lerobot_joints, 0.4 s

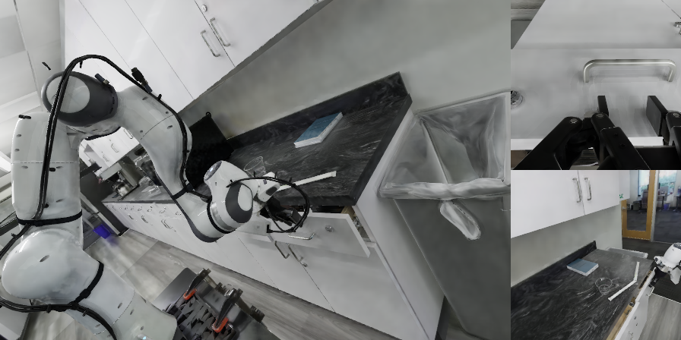R joints -5 37 -17 -141 -46 204 26, 501 -89 -73, 37 3 -93, -5 100 1, 42. Camera 120 -692 382, 50 81 -30, 62 -58 -53
{"j1.pos": -5.2, "j2.pos": 37.3, "j3.pos": -16.5, "j4.pos": -140.9, "j5.pos": -45.9, "j6.pos": 204.4, "j7.pos": 26.3, "grip.pos": 49}

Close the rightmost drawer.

{"j1.pos": -6.7, "j2.pos": 40.4, "j3.pos": -14.0, "j4.pos": -134.0, "j5.pos": -45.6, "j6.pos": 202.5, "j7.pos": 27.0, "grip.pos": 48}
